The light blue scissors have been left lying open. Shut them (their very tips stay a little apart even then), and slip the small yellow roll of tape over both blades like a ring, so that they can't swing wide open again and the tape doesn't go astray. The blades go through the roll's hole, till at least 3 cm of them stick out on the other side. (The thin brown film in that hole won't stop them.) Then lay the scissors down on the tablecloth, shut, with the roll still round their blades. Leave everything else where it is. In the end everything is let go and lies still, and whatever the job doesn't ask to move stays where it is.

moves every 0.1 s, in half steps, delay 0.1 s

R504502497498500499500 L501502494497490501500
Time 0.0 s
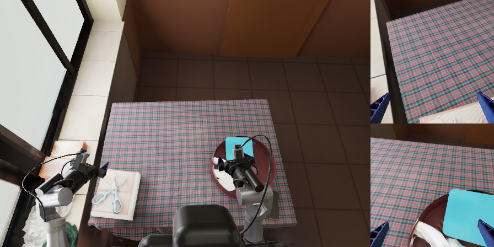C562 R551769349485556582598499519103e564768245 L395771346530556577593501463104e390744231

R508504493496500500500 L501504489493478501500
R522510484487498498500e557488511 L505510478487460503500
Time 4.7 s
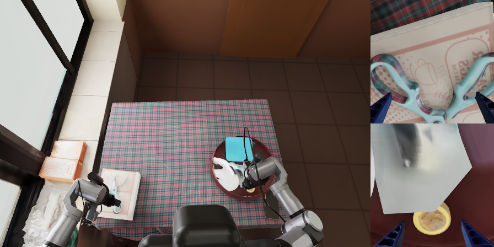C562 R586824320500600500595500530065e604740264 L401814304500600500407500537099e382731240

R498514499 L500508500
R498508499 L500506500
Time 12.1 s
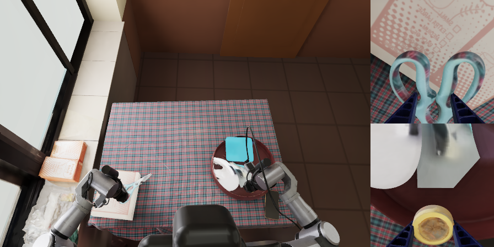C562 R579807316490599513593505537044e613733253 L424805313509599506444500583040e384731250

R458474494515492514490 L537504512503520495490
R442474495520492519490 L545506514503526495490
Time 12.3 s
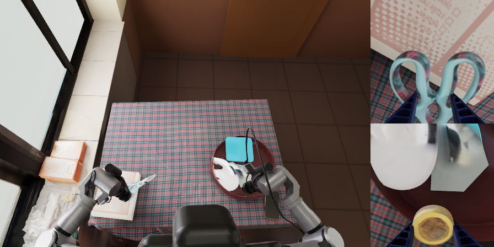C562 R575804316484597519592507539044e614732249 L427805314511599506451500587040e386732252

R453480492515494514490 L537504512502520496490
R450484493515492514490 L536504514502520496490
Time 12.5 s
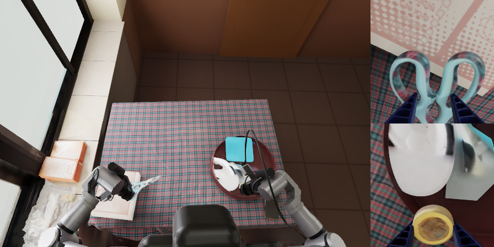C562 R568801315476594525589511543044e615733244 L432806316513599506460500592040e387734255

R438486493519490521490 L544506515501528494490
R451490491514494516490 L537504512501522494490
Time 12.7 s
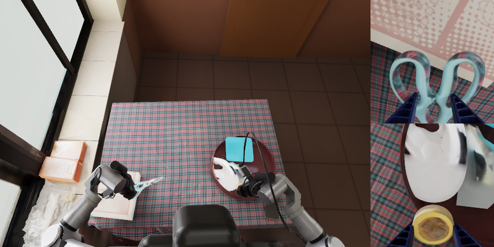C562 R563800315471591530588513546044e615734242 L435806317515599505467500594040e389734257

R451492491514494516490 L535506511502520496490
R436492494518492522490 L543510513501526494490
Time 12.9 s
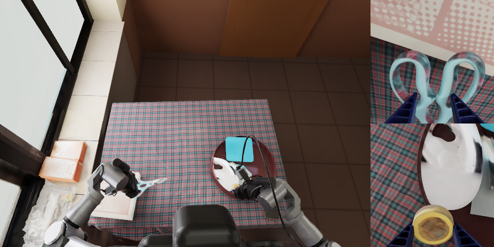C562 R558799315465587534585516550044e614735238 L439807318517598504475500597040e390736259

R449496490512494517490 L537508512500520496490
R451498491512494517490 L534508513500520496490
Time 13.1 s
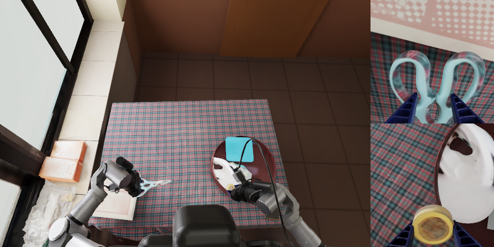C562 R551798314457582538583519553044e613737234 L443807320519598503484500599040e393737262

R437498493517492524490 L542512514501528494490
R447502489511494519490 L535510511500520496490
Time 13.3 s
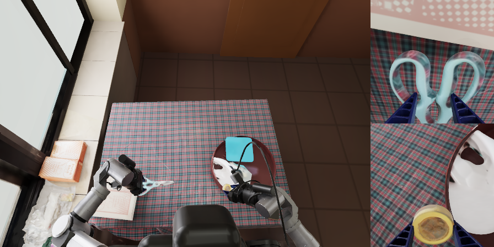C562 R545797314450576541580521557044e611739231 L447808321521598501493500600040e395738265

R449506490509494518490 L535510511500520496490
R437504493515490523490 L543512513500526496490
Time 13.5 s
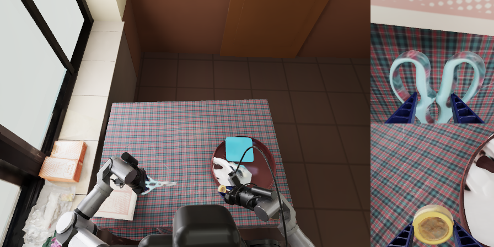C562 R538797313442569544575525561044e608742227 L451810322523597500503500600040e398739268

R450508488508494520490 L535510511500520496490
R451510491506496519490e474524480 L535512511498520495490
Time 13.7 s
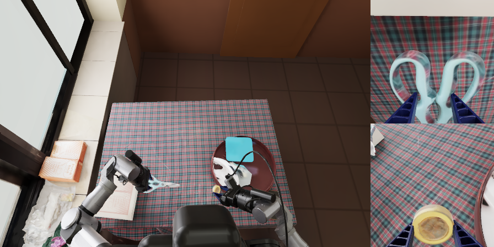C562 R533797312437564544572527564044e607744225 L454810323524597498510500599040e400739270

R437508493512492524490 L540516514498526495490
R452510489508494520490 L535512511497520496490
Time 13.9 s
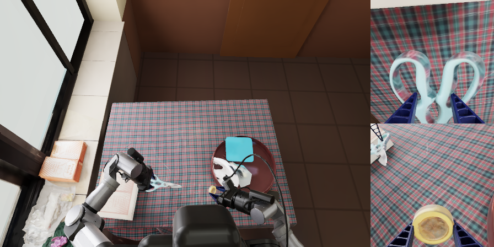C562 R527798312431556545568530567044e604746223 L458812325526597496519500598040e403740273

R460514491504496518490 L529512510499518497490
R456512494506494519490 L529514508500520496490
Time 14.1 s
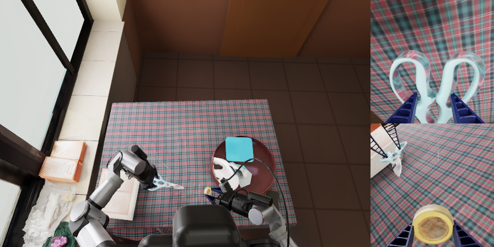C562 R521798311425548545563533570044e601749222 L461813326526596493528500596040e407741277

R459512493505494516490 L529514508497518496490
R468508497504496513490 L523510507497514496490
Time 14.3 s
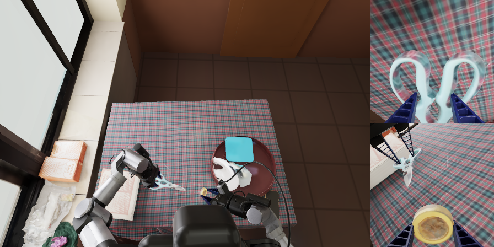C562 R517799310422543544560535572044e600750222 L464814327527596491533500594040e410741278

R474508498502498510490 L520508505499510497490
R480508499503498508490 L514508503498508499490
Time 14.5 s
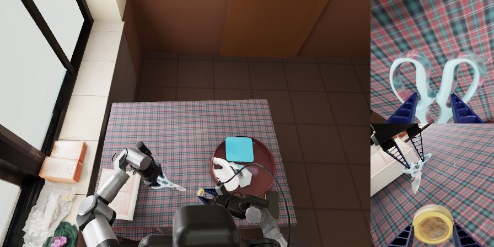C562 R514800310419539544557536573044e597752222 L466815328528595489538500593040e413741280

R483504498503498508490 L513506502500506500490
R487506498 L510504503500506500490
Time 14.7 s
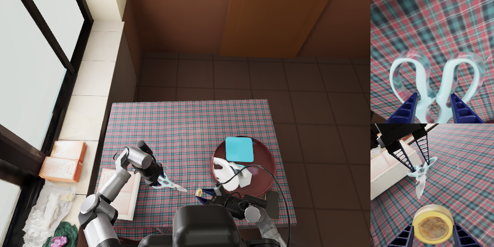C562 R512800310418536544556537574044e596753222 L467816328528595488540500592040e414741282

R487504498500498504490 L510504503499506497490
R487502498502498505490 L511504501499504497490
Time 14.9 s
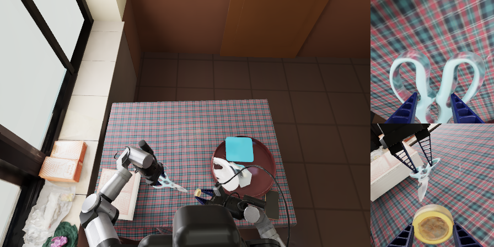C562 R511801310417535544555538575044e595754222 L468816328528595487542500591040e415741282

R489504499502498505490 L509504500500504500490
R488504496 L510504503500506500490
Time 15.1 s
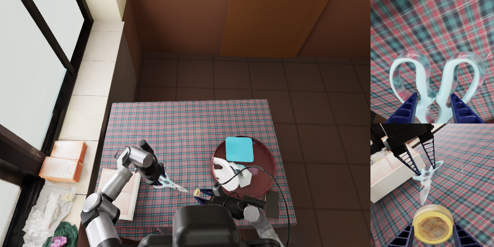C562 R509801310416532543554538575044e594755222 L468816328528595487543500590040e416741283

R492504498501498503490 L508504502
Re487508495 L504502500
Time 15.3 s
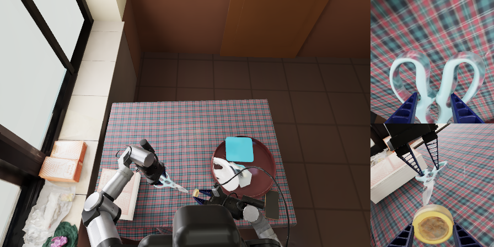C562 R508801309415531543553538576044e592756222 L469817329528595486545500589040e417741283

Re489506495
R504502500
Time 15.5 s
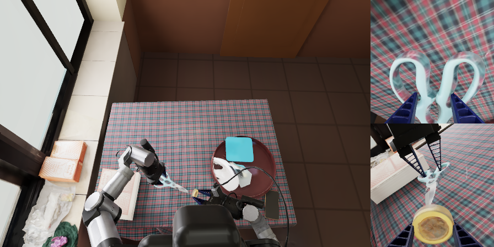C562 R508801309415530542552538577044e591757222 L469817329528595486545500589040e417741284

R503502499 L504502497
L504502497
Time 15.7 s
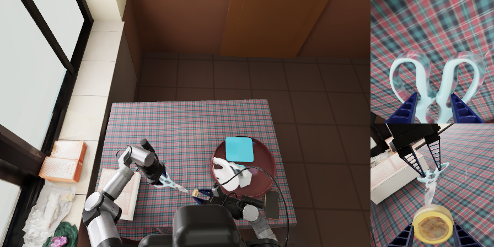C562 R508801309415530543552538576044e591757221 L469817329528595486545500589040e417741284

hold
hold
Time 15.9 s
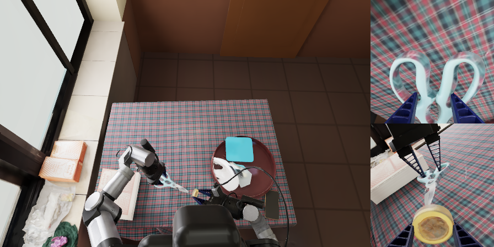C562 R508801309415531543552538576044e591757221 L469817329528595486545500589040e417741284

hold
R484506501
R467510503
R449510512
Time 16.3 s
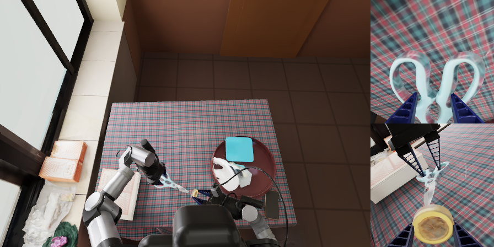C562 R506802309415531543552538576044e590757222 L469817329528595486545500589040e418741284

R444514521
R463508515
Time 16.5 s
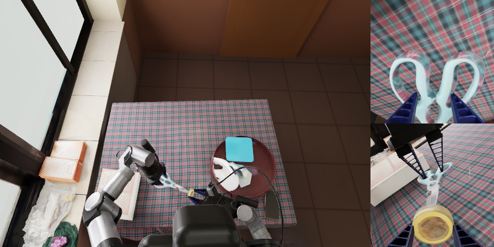C562 R501804311415531543552538576044e588759224 L469817329528595486545500589040e418741284

R470506514
R470510520
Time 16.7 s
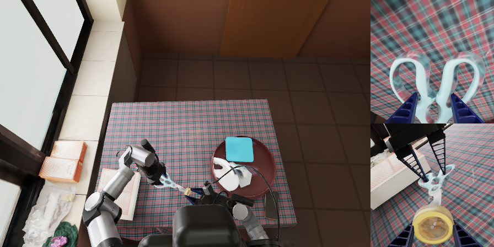C562 R498805312415531543552538576044e585761226 L469817329528595486545500589040e418741284

R466508519
R475508514
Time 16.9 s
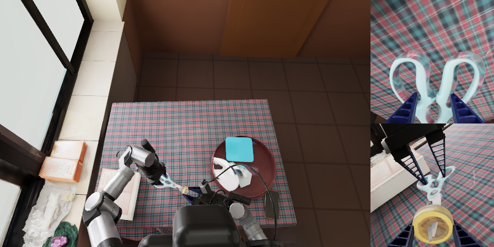C562 R495806314415531543552538576044e583762228 L469817329528595486545500589040e418741284

R478506512
R482504509
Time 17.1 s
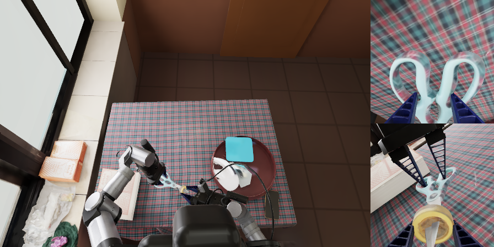C562 R492807316415531543552538576044e582763230 L469817329528595486545500589040e418741284

R485504508
R487502507
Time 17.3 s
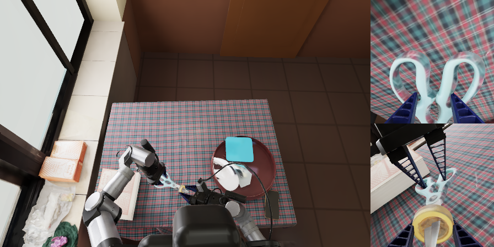C562 R491808316415531543552539576044e580764231 L469817329528595486545500589040e418741284

R490502506
R488504505e504500515
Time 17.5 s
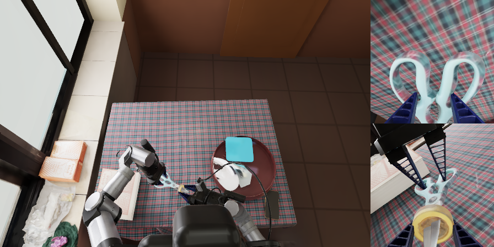C562 R490808317415531543552538576044e580764232 L469817329528595486545500589040e418741284

R488504505e504500515
R491504504
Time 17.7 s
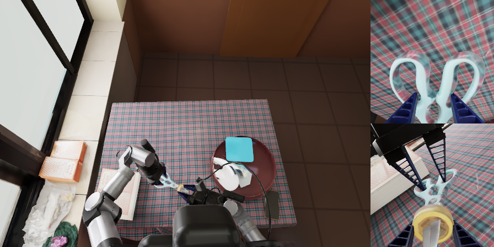C562 R489808317415531543552539576044e580764233 L469817329528595486545500589040e418741284

R494502504
R495498502
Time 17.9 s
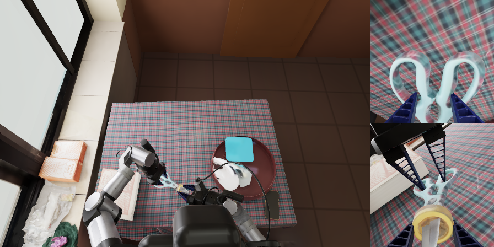C562 R489809318415531543552539576044e580764233 L469817329528595486545500589040e418741284

R496498503
R496498503
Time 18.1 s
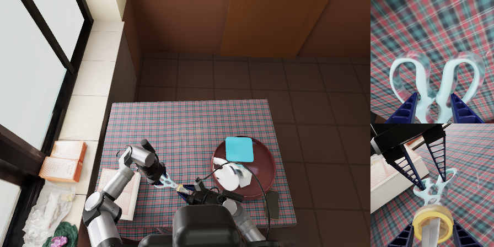C562 R488809318415531543552538576044e580764233 L469817329528595486545500589040e418741284

R497498501
R497498501
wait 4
R500500500500500500523
R500500500500500500523
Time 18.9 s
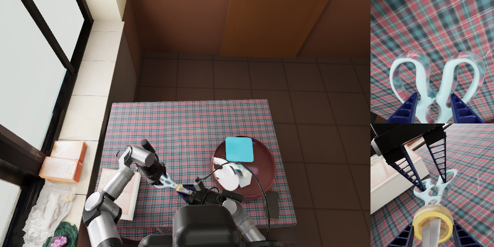C562 R488809318415531543552538576045e580764234 L469817329528595486545500589040e418741284

R500500500500500500519
hold
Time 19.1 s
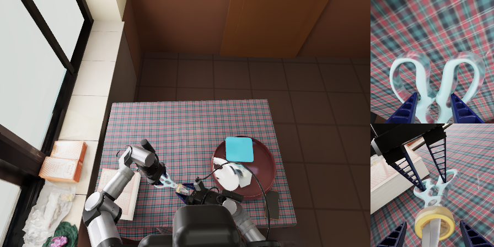C562 R488809318415531543552538576064e580764234 L469817329528595486545500589040e418741284

hold
hold
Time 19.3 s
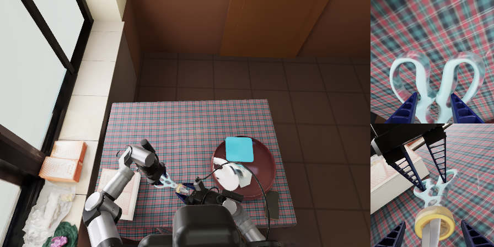C562 R488809318415531543552538576065e580764233 L469817329528595486545500589040e418741284

hold
R521488490
R539476480
R556472473 L497508501504500506490
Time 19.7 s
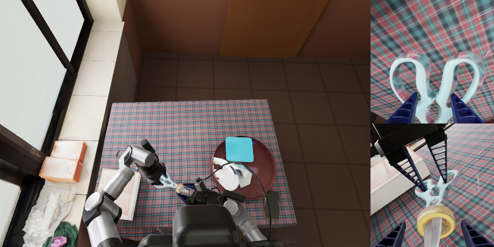C562 R491807317415530543552538576065e582763232 L469817329528595486545500589040e418741284

R558468469 L497516501507500513490
R551474474 L501516498507500513490
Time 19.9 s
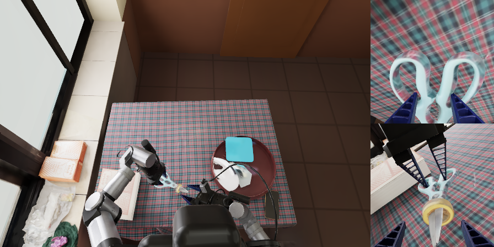C562 R498803313415531543552539576065e587760228 L469819329523597489545500589040e418741283

R542478479 L501520498508500515490
R537480480 L497522501509500518490
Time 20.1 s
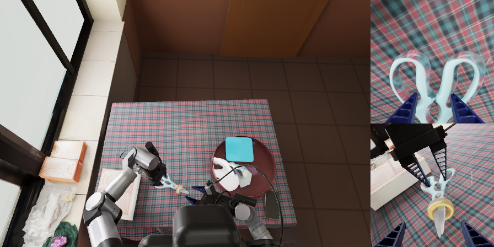C562 R501801311415530543552539576065e590758225 L469820329519598491545500589040e418742283

R533482483 L501520498507502517490
R519492489 L502520501505502512490
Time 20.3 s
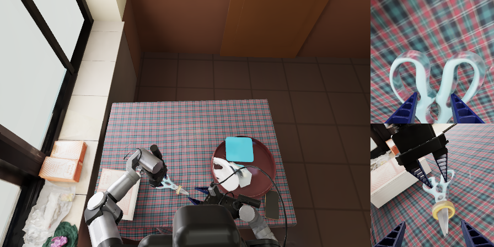C562 R505799309415530543552539576065e593756223 L468823329511599494545500589040e420742283

R506498496 L502520501504502506490
L497518501502500505490
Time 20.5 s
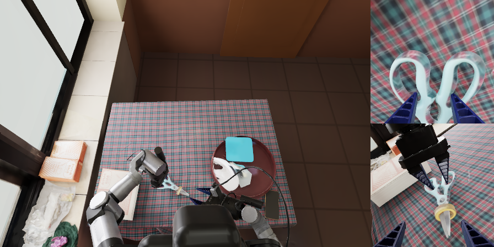C562 R506798309415530543552538576065e593755222 L469825329509599496546500589040e421743283

L498516499
L499514502
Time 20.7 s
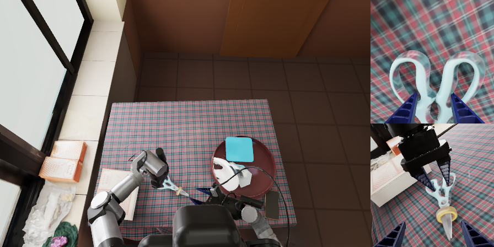C562 R506798309415530543552538576065e593755222 L469827329507600496546500589040e422743283

L497512501
L497512501
